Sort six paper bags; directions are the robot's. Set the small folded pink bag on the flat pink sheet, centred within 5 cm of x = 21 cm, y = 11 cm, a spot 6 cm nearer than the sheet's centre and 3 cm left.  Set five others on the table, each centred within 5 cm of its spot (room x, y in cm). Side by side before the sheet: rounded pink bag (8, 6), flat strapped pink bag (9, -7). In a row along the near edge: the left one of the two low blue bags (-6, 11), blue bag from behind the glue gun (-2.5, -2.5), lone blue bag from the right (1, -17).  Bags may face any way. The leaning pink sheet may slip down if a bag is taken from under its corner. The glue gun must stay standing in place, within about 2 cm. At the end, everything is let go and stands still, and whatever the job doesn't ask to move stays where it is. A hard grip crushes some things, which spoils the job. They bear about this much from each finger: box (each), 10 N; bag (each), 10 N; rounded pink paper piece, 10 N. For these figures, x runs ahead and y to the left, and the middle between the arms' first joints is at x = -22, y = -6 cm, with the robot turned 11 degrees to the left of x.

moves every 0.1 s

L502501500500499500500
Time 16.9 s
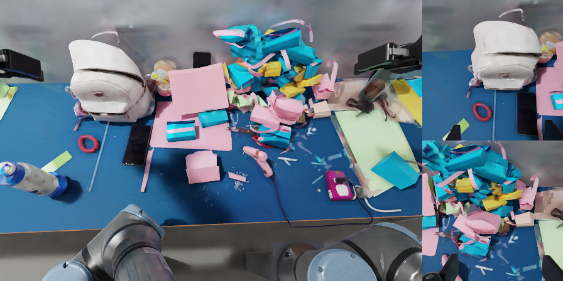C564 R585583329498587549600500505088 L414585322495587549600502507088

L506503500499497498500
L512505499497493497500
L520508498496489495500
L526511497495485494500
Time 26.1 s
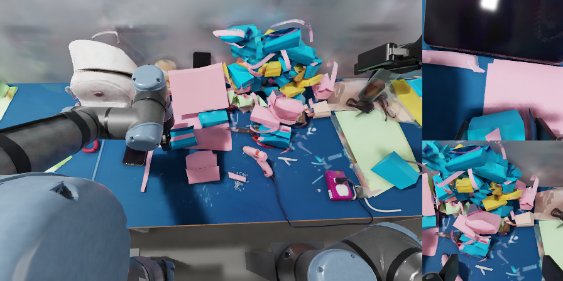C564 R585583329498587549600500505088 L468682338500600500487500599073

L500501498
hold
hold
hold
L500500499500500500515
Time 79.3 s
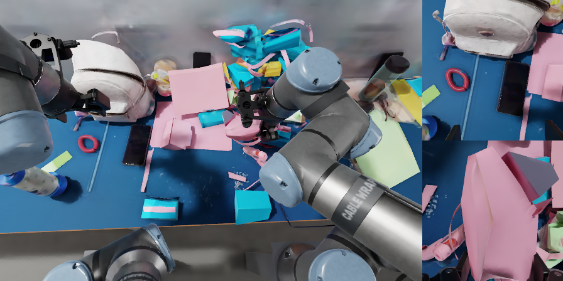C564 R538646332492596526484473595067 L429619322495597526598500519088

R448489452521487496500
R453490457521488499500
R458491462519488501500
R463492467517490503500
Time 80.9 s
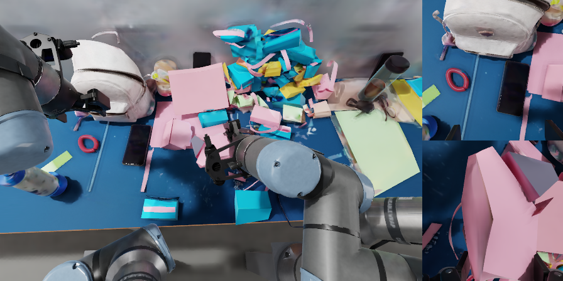C564 R518641314483584551470446579067 L429619322495597526598500519088

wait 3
R495503501
R483513502502499499500
R467527502504497497500
R450544502506495496500
R439560500508494494500
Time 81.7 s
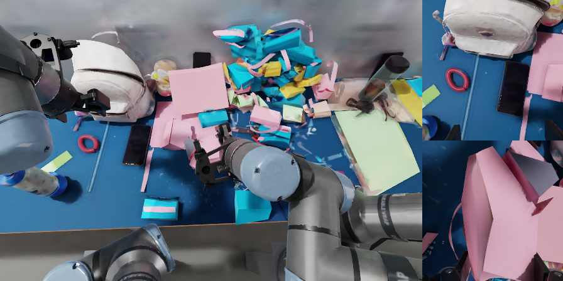C564 R511647315484583553467445577067 L429619322495597526598500519088

R435572496509493494500
R439578492510492494500
R448577489510492494500
R460568488510493495500
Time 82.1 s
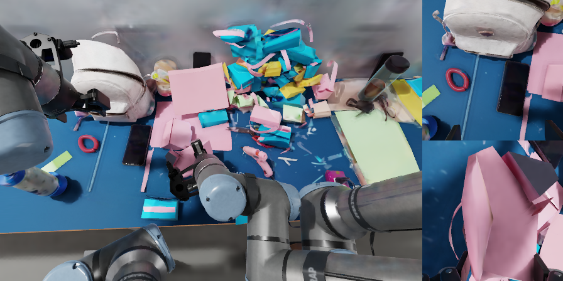C564 R497665314485580559459441570067 L429619322495597526598500519088

R472553489508494496500
R483535492505496498500
R491520495503498499500
R495510497
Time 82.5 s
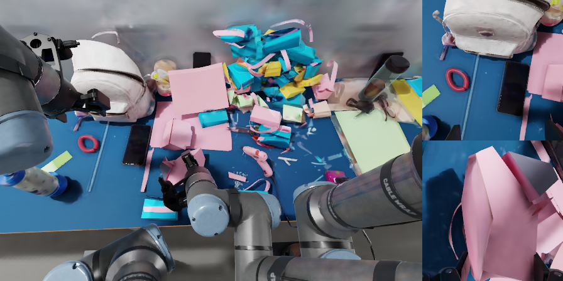C564 R492675312485577562455439565067 L429619322495597526598500519088

R497504498
R498502499
hold
hold
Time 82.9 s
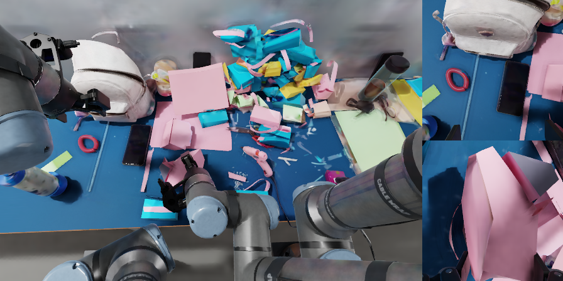C564 R491676311485577562455438565067 L429619322495597526598500519088

hold
hold
hold
R500499500500500500521
R500499500500500500521
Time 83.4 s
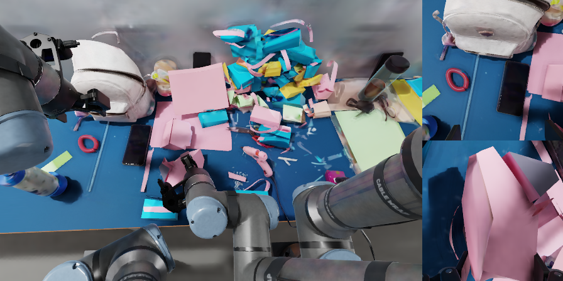C564 R491676311485577562455438565067 L429619322495597526598500519088

R500499500500500500521
R500499500500500500520
R501494497500500500506
R502489494
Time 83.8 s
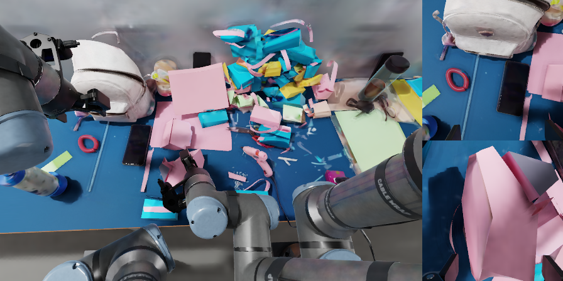C564 R491675311485577562455438565087 L429619322495597526598500519088

R502484491
R502481489
R502482490
R502481489
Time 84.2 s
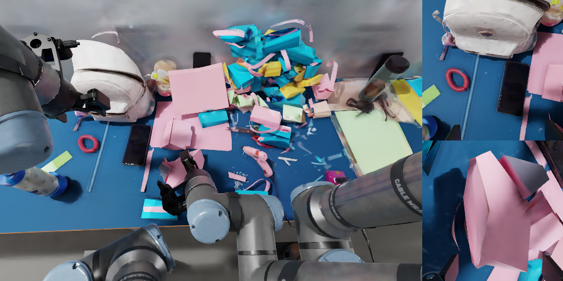C564 R492672309485577562455438565087 L429619322495597526598500519088

R502481489
R502480488
R502480488
R502481489
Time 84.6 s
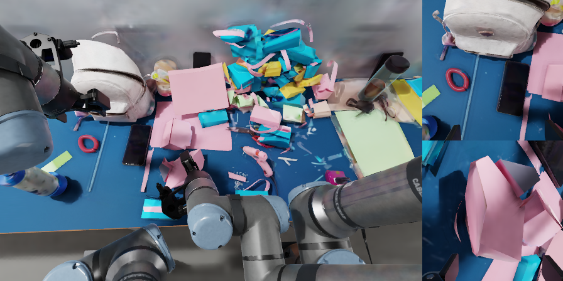C564 R493667306485577562455438565087 L429619322495597526598500519088

R502486492
R501491495
R500495497
R500497499
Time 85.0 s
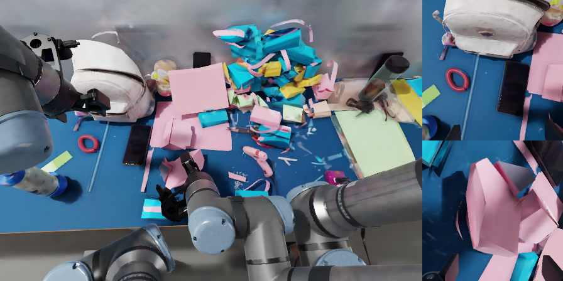C564 R493664305485577562455438565087 L429619322495597526598500519088

R499499499
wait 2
R501500502
R505501508498503499500
R511503516495507498500
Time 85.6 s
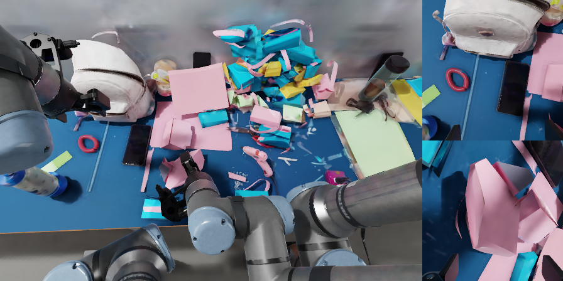C564 R493664305485577562456439565087 L429619322495597526598500519088

R519504527491513496500
R528506537487518495500
R537507547484523495500
R546507555481527496500
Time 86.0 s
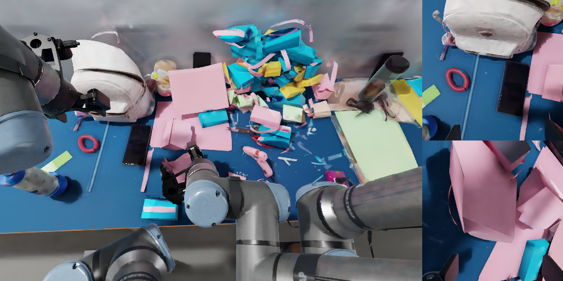C564 R499665313496583556463447576087 L429619322495597526598500519088

R555507561478530497500
R563506566476533500500
R570505569474535502500
R577503570474536505500
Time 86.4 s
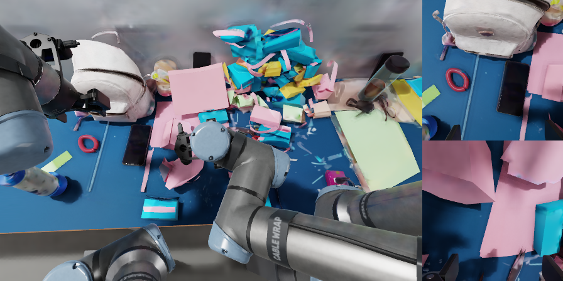C564 R513666328510592538485463592087 L429619322495597526598500519088

R582501570474536508500
R586498567476536511500
R588496563478535513500
R587495558481533514500
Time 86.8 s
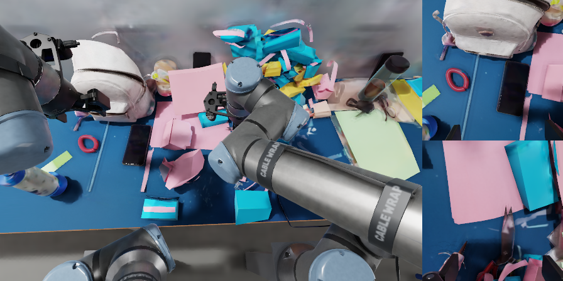C564 R532666345511598515516483597087 L429619322495597526598500519088

R584494551484530514500
R576494543487526513500
R565495534490521512500
R549496524493515509500
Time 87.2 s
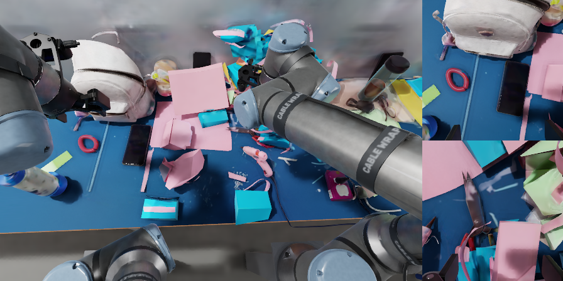C564 R550664356502600502538497592087 L429619322495597526598500519088

R532498515496510506500
R519499508498505504500
R510500504499503502500
R505501502
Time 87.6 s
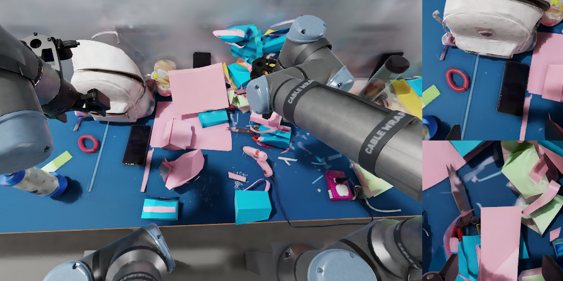C564 R556664359498600500544501590087 L429619322495597526598500519088

R503501501
hold
hold
hold
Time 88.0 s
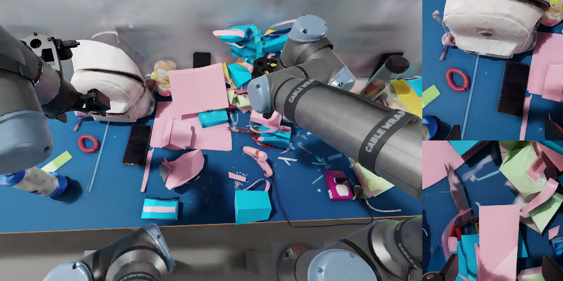C564 R557664359498600500545501589087 L429619322495597526598500519088

hold
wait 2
R499500500500500500483
R499499500500500500483
R499499500500500500483
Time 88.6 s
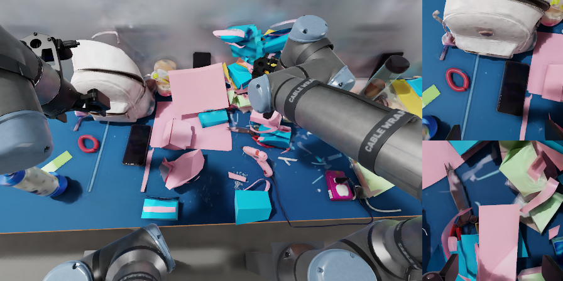C564 R557664359498600499545501589080 L429619322495597526598500519088

hold
hold
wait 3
R500513500500499500500
R500537500501498499500
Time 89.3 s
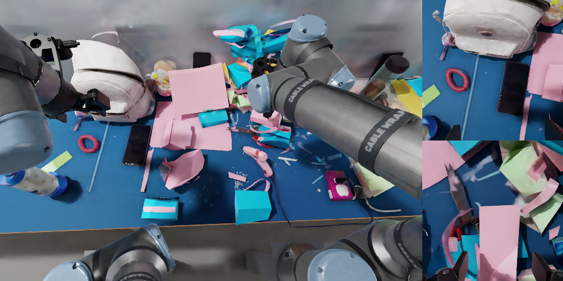C564 R557664359498600500545501590070 L429619322495597526598500519088

R500549500
R500545498
R501533498
R501519498
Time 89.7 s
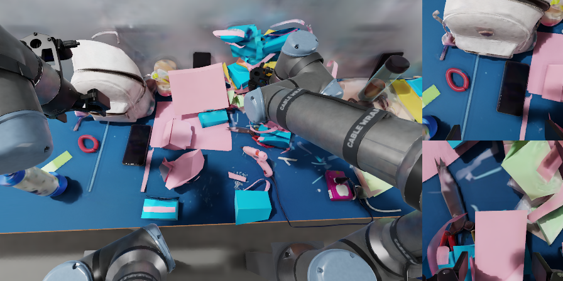C564 R556674359498600500543500590070 L429619322495597526598500519088

R501511499
R501506499
R501503499
hold
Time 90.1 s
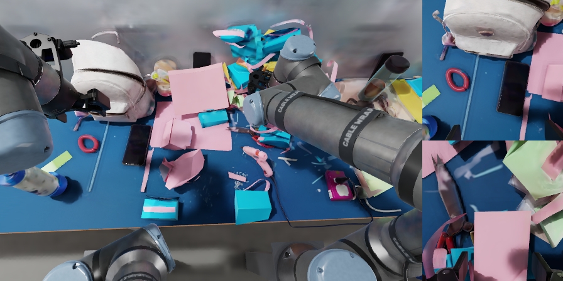C564 R556676359499600500543500590070 L429619322495597526598500519088

hold
hold
hold
R500499500500499500485
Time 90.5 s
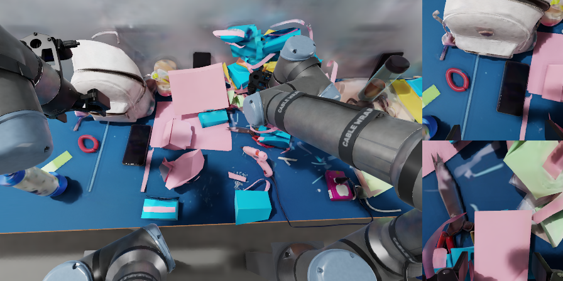C564 R557676359499600500543500590070 L429619322495597526598500519088

R500499500500499500485
R500499501500500500485
hold
hold
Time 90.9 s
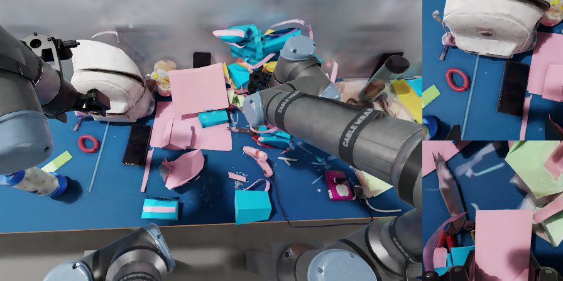C564 R557676359499600500543501591055 L429619322495597526598500519088

R500499501
R500493500
R499488498
R499482497
R499479495
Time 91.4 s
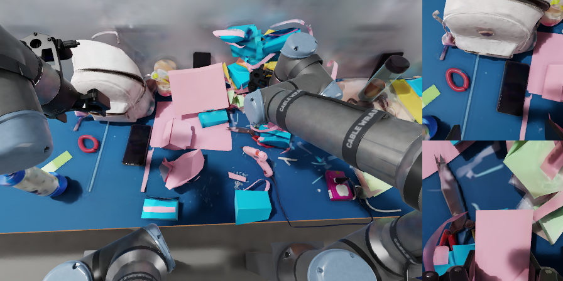C564 R557674358499600500543500590055 L429619322495597526598500519088

R499477495
R499477494
R499480495
R499486496
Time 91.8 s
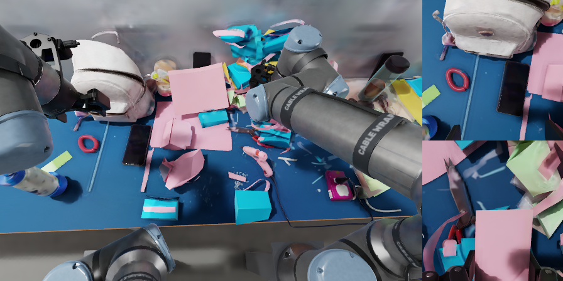C564 R556668357499600500543500590055 L429619322495597526598500519088

R499491498
R499495499
R500498499
hold
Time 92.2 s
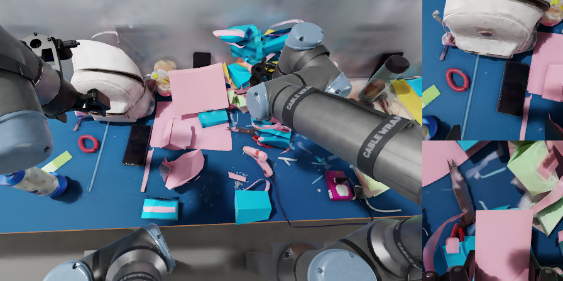C564 R556667357499600500543500590055 L429619322495597526598500519088

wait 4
R488497492500497502500
R460486470499492505500
R426473437498485509500
R399461402496478512500
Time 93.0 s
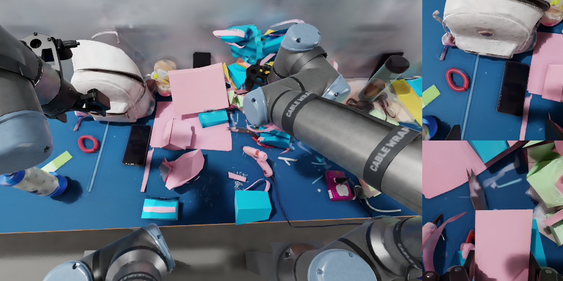C564 R548663351495600499537502593055 L429619322495597526598500519088

R415467413496481510500
R415466395495478511500
R428470393494478511500
R447478415495483509500
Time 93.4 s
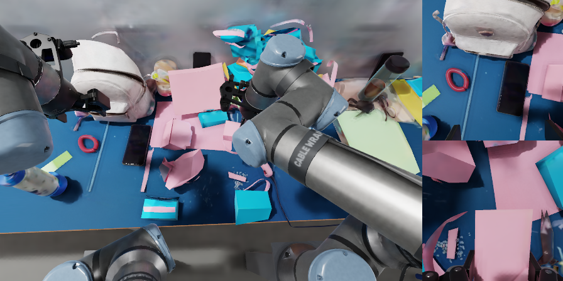C564 R527655327487599494520508598055 L429619322495597526598500519088

R460483428496486507500
R477490453497491504500
R487494471498495503500
R493497484499497501500
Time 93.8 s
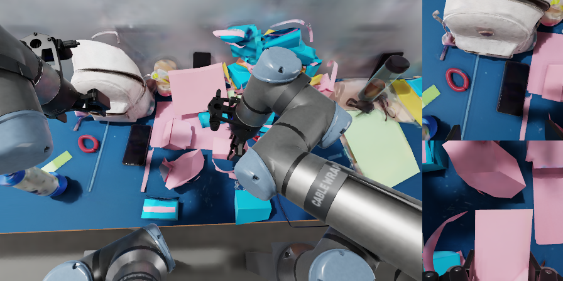C564 R520652313483598490510512599055 L429619322495597526598500519088

R497499492
R498500496
hold
hold
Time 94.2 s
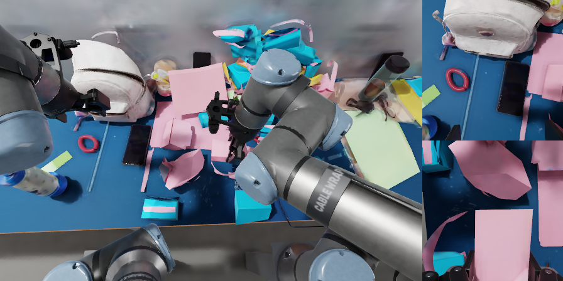C564 R519651312483598490509512599055 L429619322495597526598500519088

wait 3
R499508502
R497528505
R495555507
R495581506
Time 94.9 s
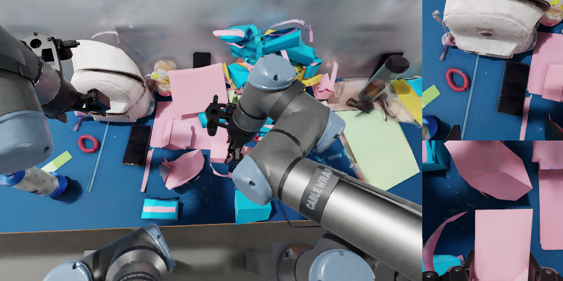C564 R518657312483598490509512599055 L429619322495597526598500519088

R499595502
R504595498
R506579495
R506554495
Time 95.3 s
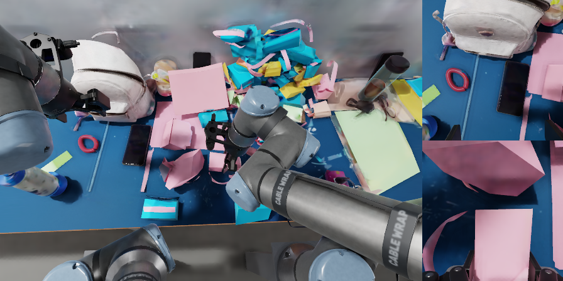C564 R518679312483598490509512599055 L429619322495597526598500519088

R505532496
R503517498
R502508499
R501504500
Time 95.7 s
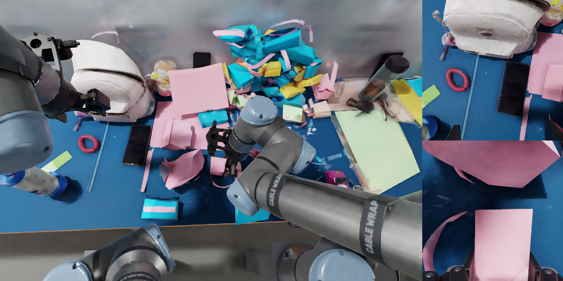C564 R519685312483598490509512599055 L429619322495597526598500519088

hold
hold
hold
hold
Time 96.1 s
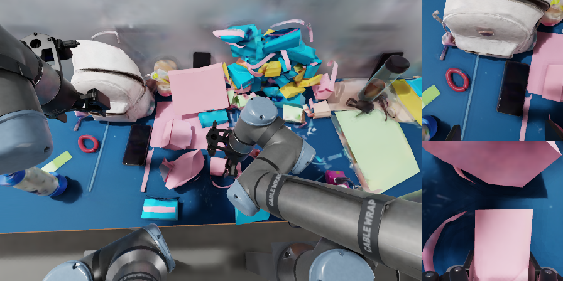C564 R519685312483598490509512599055 L429619322495597526598500519088

hold
hold
R500499500500500500514
R500499500500500500514
R500499500500500500514
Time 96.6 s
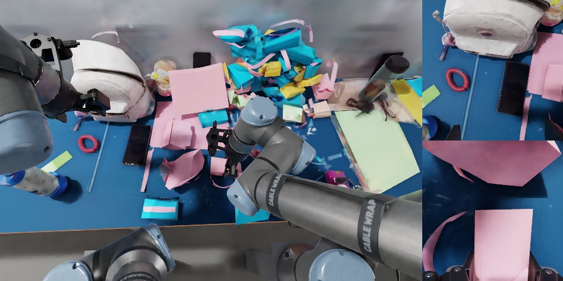C564 R519686312483598490509512599062 L429619322495597526598500519088

R499498501500500500514
R500493501
R501487502
R502482502
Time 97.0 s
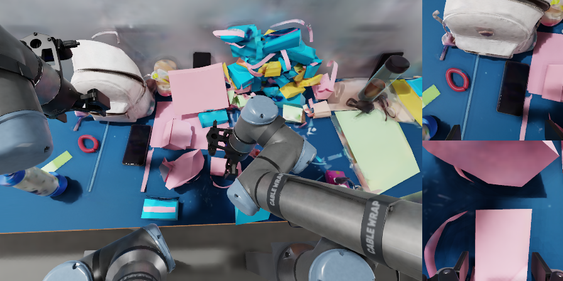C564 R519684312483598489509512599069 L429619322495597526598500519088

R503478502
R503477502
R503476502
R503476502
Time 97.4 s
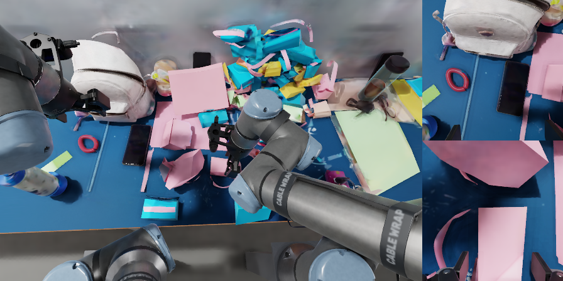C564 R520679312483598489509512599069 L429619322495597526598500519088

R502479502
R502485502
R501490501
R500495501
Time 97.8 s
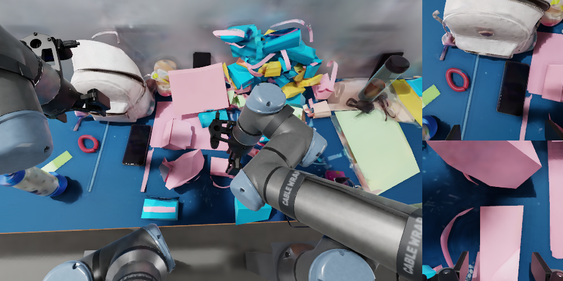C564 R521675313483598490509512599069 L429619322495597526598500519088

R500497500
hold
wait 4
R506495506
R523480518501501498500
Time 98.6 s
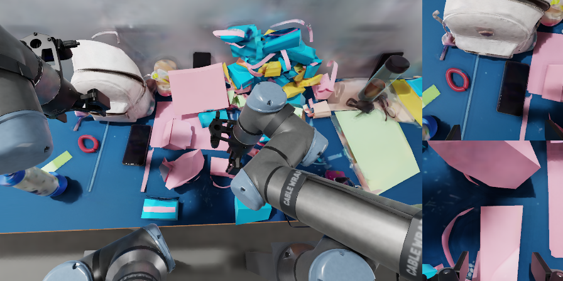C564 R521674313483598490509512599069 L429619322495597526598500519088

R547460531503501495500
R570441538504501492500
R584431537504501490500
R578437529503501491500
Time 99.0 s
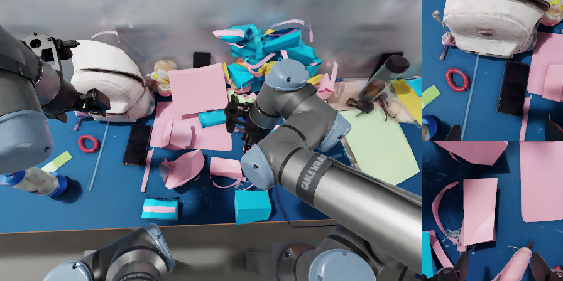C564 R535662321488599492511509599069 L429619322495597526598500519088

R558453518501501493500
R537471509501501496500
R520484504
R510493502
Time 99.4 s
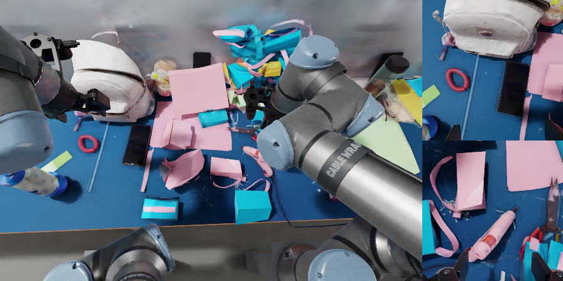C564 R545653325492599493512508599069 L429619322495597526598500519088

R505497501
R503499501
hold
hold
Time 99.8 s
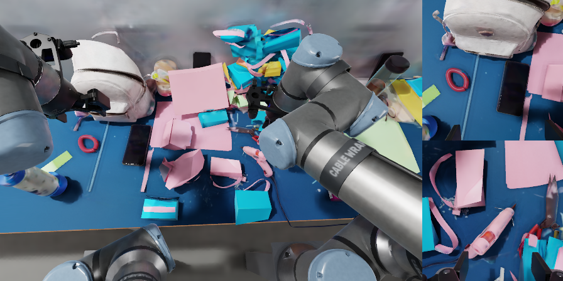C564 R547652325492600494512507599069 L429619322495597526598500519088

hold
hold
R515516510501500498500
R549545526502500494500
R567560531502501492500
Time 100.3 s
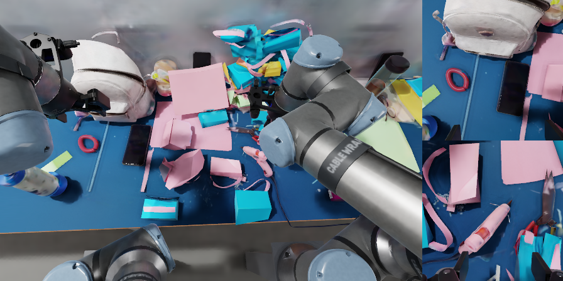C564 R550656328494600495512506599069 L429619322495597526598500519088

R561554526502501493500
R545539516501501495500
R527523508500500497500
R514512503
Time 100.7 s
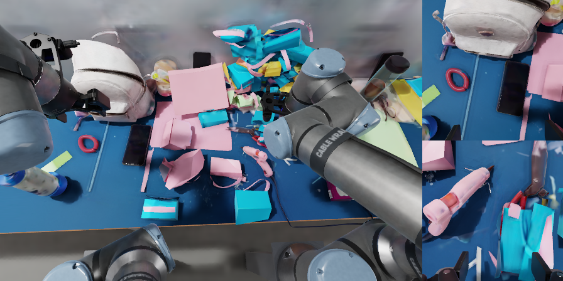C564 R562666333499600496513504599069 L429619322495597526598500519088

R507506500
R503504499
R501502499
hold
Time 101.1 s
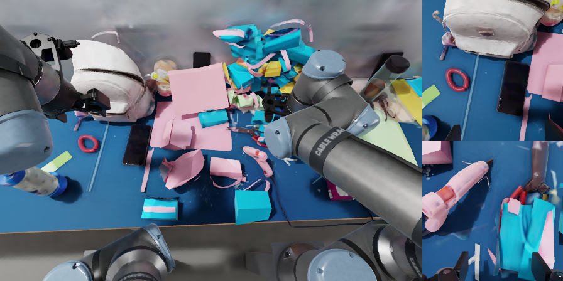C564 R564667333499600496513504599069 L429619322495597526598500519088

hold
hold
hold
R499499500500500500460
R499499500500500500460
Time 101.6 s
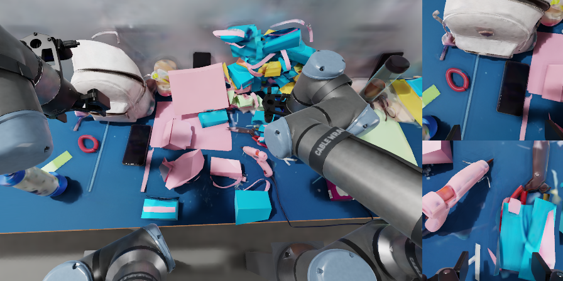C564 R564668333500600496513504599069 L429619322495597526598500519088

R499499500500500500460
hold
R499499501501500500473
R500499501501500500488
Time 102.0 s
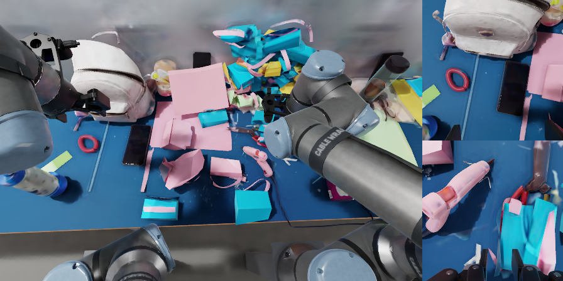C564 R564667333500600496513505599029 L429619322495597526598500519088

hold
hold
hold
hold
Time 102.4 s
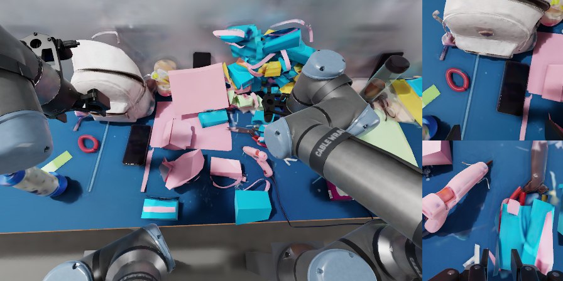C564 R564667333499600496513504599027 L429619322495597526598500519088

R500513499
R500536498499499500500
R500547497
R500541497
